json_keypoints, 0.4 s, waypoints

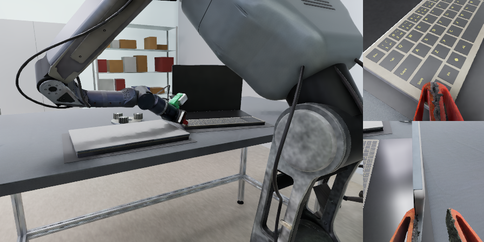R 412 -424 216, 32 80 -50, 94 -34 6, 24. L 291 -16 27, 22 -83 -52, -97 -25 -1, 0. Camera -509 451 254, 85 -48 -23, -49 -87 0
{"right": {"points": [373.7, -520.7, 276.0, 390.9, -416.7, 214.4, 432.7, -431.6, 217.0]}, "left": {"points": [264.9, 83.3, 89.5, 281.6, -18.4, 27.3, 300.9, -13.4, 27.5]}}

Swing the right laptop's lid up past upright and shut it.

{"right": {"points": [400.2, -529.6, 266.2, 419.5, -427.3, 202.9, 459.3, -441.9, 205.7]}, "left": {"points": [264.4, 88.3, 79.9, 281.5, -10.7, 13.6, 300.7, -5.4, 13.6]}}
